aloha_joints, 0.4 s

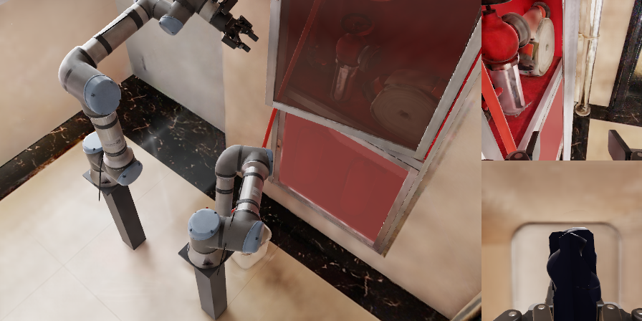R joints -59 -193 -108 35 95 -50, 341 -213 97, 2 12 -99, 99 -16 0, 36. L joints -90 -89 -82 -75 31 63, 529 -74 1182, 20 -86 -47, -97 -23 0, 66. Camera -538 -906 2253, 47 39 -79, 64 -77 0
[-1.567, -1.560, -1.435, -1.318, 0.535, 1.105, 0.76, -1.030, -3.370, -1.883, 0.618, 1.662, -0.871, 0.41]

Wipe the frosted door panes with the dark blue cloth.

[-1.567, -1.560, -1.435, -1.318, 0.535, 1.105, 0.75, -1.030, -3.393, -1.858, 0.613, 1.662, -0.869, 0.00]
